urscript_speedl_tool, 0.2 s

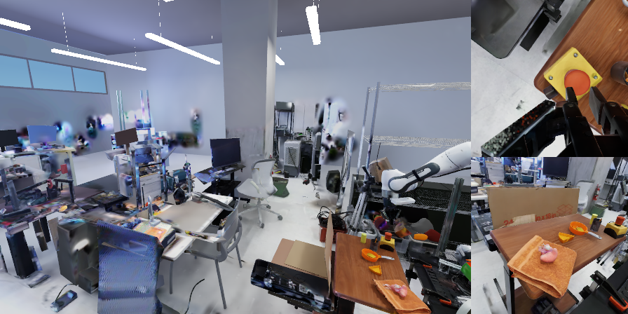R 991 717 1274, 4 98 -18, -98 1 -20, 20. Camera 888, 0 22 98, 100 0 0

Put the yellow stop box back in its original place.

speedl(in_tool([-0.008, 0.010, 0.104, 0.00, 0.00, 0.00]), a=5)
rq_move(94)
